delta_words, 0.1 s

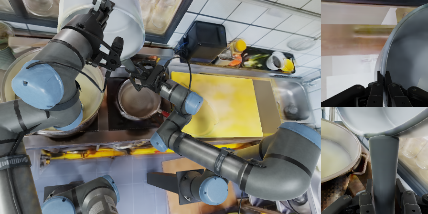R 110 731 387, -72 39 57, 49 -30 82, 34. L 3 443 400, 35 26 90, -11 97 -23, 4. Camera 1036, 30 91 29, 95 -31 0

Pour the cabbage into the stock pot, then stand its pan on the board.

R right 14 down 1 near 5 tipnear 2 tipright 1 close 34 L right 10 down 2 away 3 tipright 1 close 4
